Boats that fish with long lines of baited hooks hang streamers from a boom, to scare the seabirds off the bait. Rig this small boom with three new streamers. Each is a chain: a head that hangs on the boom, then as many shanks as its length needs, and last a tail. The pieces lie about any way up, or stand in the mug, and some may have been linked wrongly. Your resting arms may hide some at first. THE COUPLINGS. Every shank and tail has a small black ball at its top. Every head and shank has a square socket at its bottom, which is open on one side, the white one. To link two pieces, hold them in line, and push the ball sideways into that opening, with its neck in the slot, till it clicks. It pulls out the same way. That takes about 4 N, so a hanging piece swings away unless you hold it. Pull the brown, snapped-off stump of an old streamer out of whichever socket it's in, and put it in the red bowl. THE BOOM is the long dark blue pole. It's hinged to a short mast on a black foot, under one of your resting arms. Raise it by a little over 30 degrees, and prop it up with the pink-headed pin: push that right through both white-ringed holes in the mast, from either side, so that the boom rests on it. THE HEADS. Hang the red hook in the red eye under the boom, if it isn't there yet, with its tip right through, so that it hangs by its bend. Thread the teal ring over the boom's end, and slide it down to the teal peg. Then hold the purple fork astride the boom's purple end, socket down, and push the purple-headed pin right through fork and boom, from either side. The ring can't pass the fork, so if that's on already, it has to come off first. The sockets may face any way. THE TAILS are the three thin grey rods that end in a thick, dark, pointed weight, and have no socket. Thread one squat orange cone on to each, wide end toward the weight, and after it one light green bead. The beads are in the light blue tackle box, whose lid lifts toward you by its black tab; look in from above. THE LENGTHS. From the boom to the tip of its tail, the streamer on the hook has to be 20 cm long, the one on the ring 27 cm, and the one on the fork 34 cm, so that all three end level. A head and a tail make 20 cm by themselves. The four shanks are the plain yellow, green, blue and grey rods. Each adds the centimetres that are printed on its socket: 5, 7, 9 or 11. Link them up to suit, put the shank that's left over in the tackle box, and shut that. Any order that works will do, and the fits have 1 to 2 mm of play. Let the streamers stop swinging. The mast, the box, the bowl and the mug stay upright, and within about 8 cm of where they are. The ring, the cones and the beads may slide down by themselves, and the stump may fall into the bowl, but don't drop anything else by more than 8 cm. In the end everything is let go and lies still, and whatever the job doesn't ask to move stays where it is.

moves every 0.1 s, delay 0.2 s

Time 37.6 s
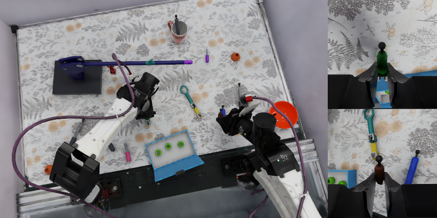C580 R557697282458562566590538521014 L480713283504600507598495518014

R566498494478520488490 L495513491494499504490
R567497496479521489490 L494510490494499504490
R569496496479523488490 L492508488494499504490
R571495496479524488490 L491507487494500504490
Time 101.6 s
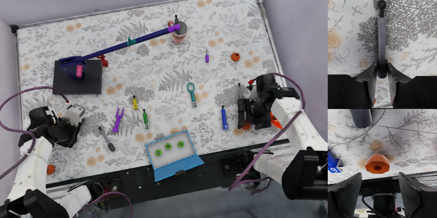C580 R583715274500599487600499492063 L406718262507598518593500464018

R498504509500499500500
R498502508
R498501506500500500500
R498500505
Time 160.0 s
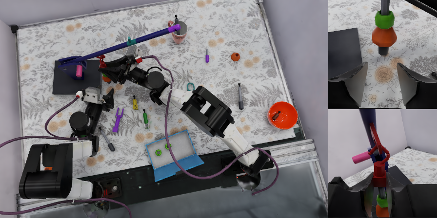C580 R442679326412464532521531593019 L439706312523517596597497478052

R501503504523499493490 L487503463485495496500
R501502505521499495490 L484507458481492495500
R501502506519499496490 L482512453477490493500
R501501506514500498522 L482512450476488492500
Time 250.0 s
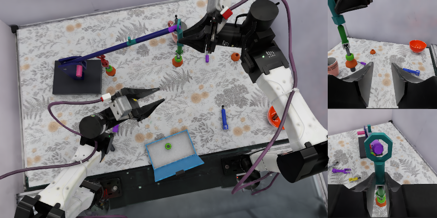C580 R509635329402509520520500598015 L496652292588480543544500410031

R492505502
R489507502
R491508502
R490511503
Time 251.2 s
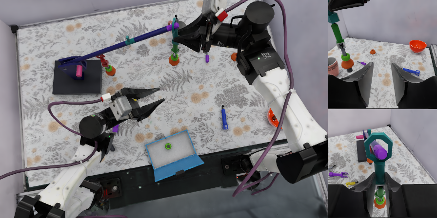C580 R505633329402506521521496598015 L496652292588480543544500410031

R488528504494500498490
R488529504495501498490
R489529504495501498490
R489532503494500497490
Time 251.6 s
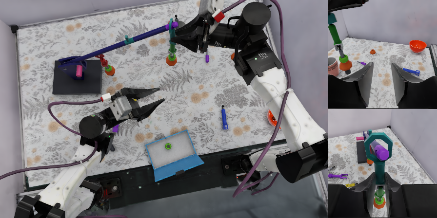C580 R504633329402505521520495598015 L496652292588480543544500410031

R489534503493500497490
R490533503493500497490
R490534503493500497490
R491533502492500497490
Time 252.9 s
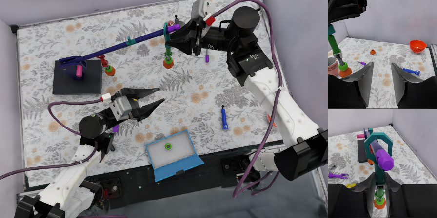C580 R500641329402508519519499598015 L496652292588480543544500410031

hold
R502498501
R502498501
R502498500
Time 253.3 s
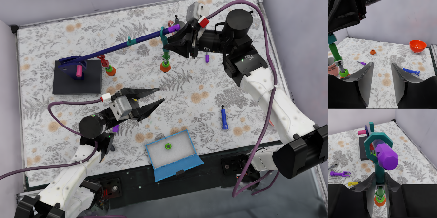C580 R499643329402509519519501598015 L496652292588480543544500410031

R502498500
R501498500
R501498500
R501498500
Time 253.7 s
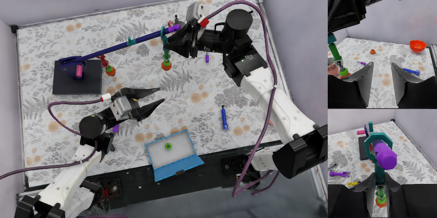C580 R499643329402509519519501598015 L496652292588480543544500410031

R501498500
R501498500
R501498500
R501498500
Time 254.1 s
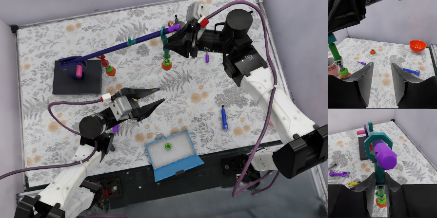C580 R499643329402509519520501598015 L496652292588480543544500410031

R501498499
R501498499
R501498500
hold
R501498499
R500501500500500500524 L498506501496498501513
R499503501499500500524 L496512503492496502513
R499501500500500500522 L489527502483490505509
R499500500 L482543503474484507500
R501498498 L471561496464477511500
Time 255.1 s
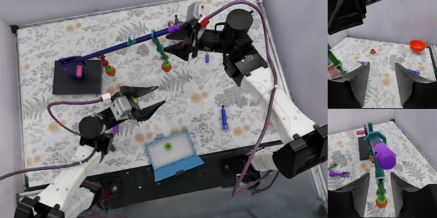C580 R499643329402509520520501598037 L495652292587481545545497411044

R503496496501499500500 L462577490455472513500
R509501499499501499500 L455585480451468515500
R514509503497504497500 L450588472449466516500
R523525512492512494500 L446589464447464515500
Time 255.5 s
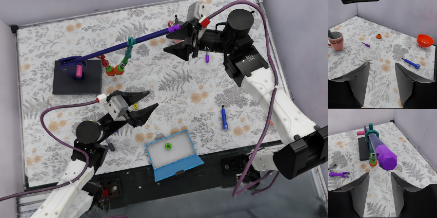C580 R500641329402508520520499598037 L487661289576501565564479426044

R530539518487520491500 L442588459446463515500
R539554526483531488500 L441584456446463514500
R547563531480539486500 L442576454447462514500
R552571530477545484500 L445564454450463512500
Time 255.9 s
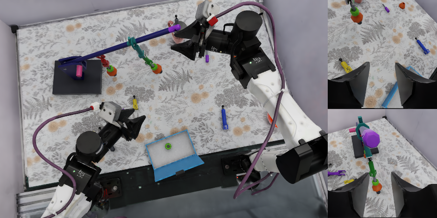C580 R508646333407514534535504594037 L473678278551539577585464461044

R555576529475548484500 L448555453453463511500
R556580525474549483500 L449553454453464511500
R557582521474550483500 L451551454454465512500
R556583517474549483500 L452550460456466512500
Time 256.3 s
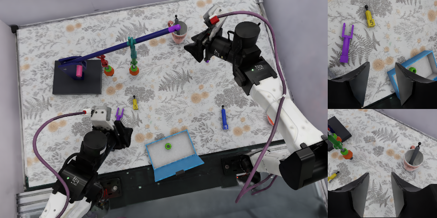C580 R521662340428532561567512573037 L462689268527568568593464499044

R554588514473549483500 L454546463459468512500
R548591511472545483500 L461537470466473510500
R544589507472541483500 L467529476472477508500
R533570507478532486500 L476519482480483506500
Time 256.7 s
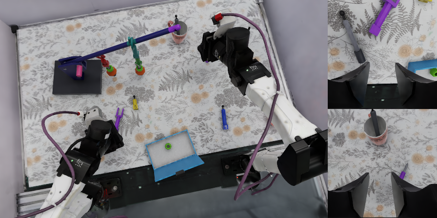C580 R538685346471558576596512527037 L449703258499594535590485542044

R522548510485525489500 L481514486485488505500
R511529512491516492500 L487509488489492504500
R504521512494509494500 L489507489492494504500
R501516507496505496500 L491505489493495503500
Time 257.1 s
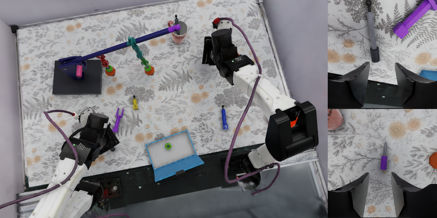C580 R546702347496573568600504501037 L445707256493597522585494553044

R500513503496502497500 L492504489494495503500
R499511501497501497500 L492504489494495503500
R499510501497501497500 L492504489494496503500
R499510501497501497500 L492504489494496503500
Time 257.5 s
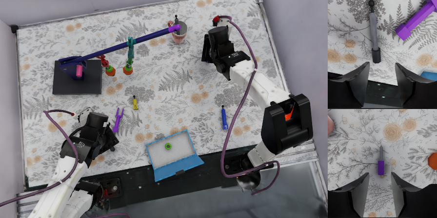C580 R547704349501574567600503496037 L445708256493597521584495554044

R499509501497501497500 L493504490494497503500
R499509500497501497500 L495503493495498502500
R499506499498500498500 L497502495497499502500
R499502499 L499500498
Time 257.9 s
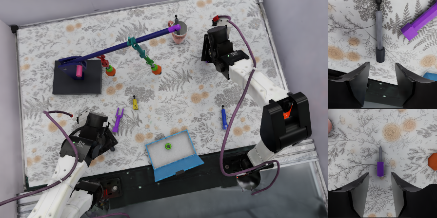C580 R547706350503576565600501495037 L443709254490598516583499556044

hold
L501499501
L501499502
L502499502
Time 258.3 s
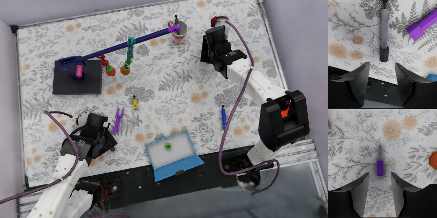C580 R547707349504576565600500495037 L442709253488598515582501557044

L502499502
hold
hold
hold
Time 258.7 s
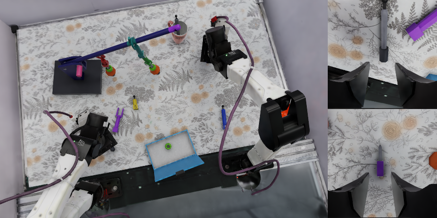C580 R547707349504576565600500495037 L442709254489598515582501557044

hold
hold
hold
hold
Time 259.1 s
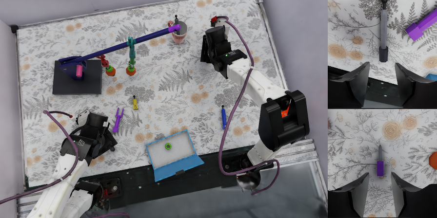C580 R547707349504576565600500495037 L442709254489598515582501557044

hold
hold
hold
hold
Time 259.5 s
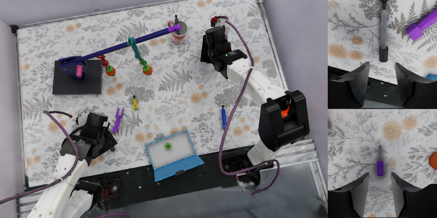C580 R547707349504576565600500495037 L442708254489598515582501557044

hold
R499500501
R499501502501500501500
R498505504502500501500
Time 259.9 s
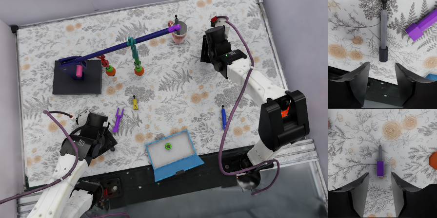C580 R547707349504576565600500495037 L442708254489598515582501557044

R497508506503500501500
R497514506
R498521503
R501526499
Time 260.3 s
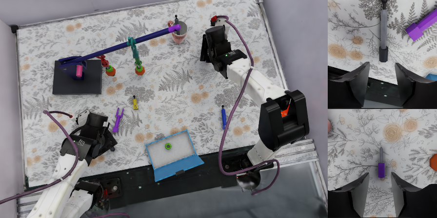C580 R546707351503575566600501495037 L442709254489598515582501557044

R503529495498500499500
R505529491496500499500
R505527491496500499500
R505522491496500499500
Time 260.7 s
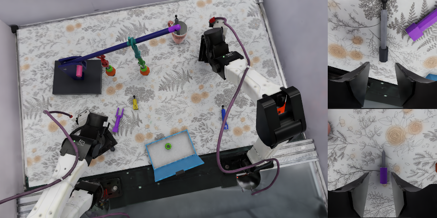C580 R546711352503574567600501495037 L442709254489598515582501557044

R504518492497500499500
R504514493
R504513493
R504513493
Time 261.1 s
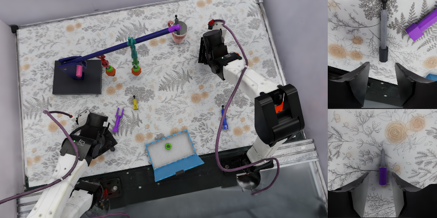C580 R546714351503575566600501495037 L442709254489598515582501557044

R504513493
R504512493
R502508496
R501504499
